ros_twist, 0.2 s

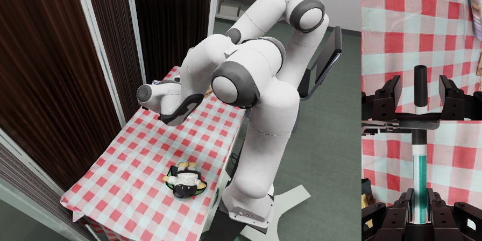R 397 10 151, -3 42 -91, 5 -90 -42, 14. L 478 28 148, 3 -57 -82, 4 -82 57, 42. Camera 66 684 934, 31 -59 -75, -89 -46 0

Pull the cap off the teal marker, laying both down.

right_twist: {linear: {x: 0.000, y: 0.000, z: 0.000}, angular: {x: 0.00, y: 0.00, z: 0.00}}
right_gripper: {position: 0.000}
left_twist: {linear: {x: 0.000, y: 0.000, z: 0.000}, angular: {x: 0.00, y: 0.00, z: 0.00}}
left_gripper: {position: 0.042}
